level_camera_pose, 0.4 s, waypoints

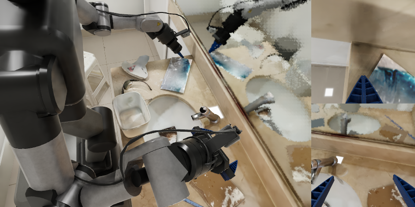R 214 530 197, 72 58 39, 48 1 -88, 101. L 167 722 838, 63 78 0, 32 -26 -91, 0. Camera 740, 1 83 56, 100 -1 0
R554633299572558539548501412101 L542681460563578500532474409000

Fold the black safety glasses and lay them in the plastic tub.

L537681458563578500532474409000
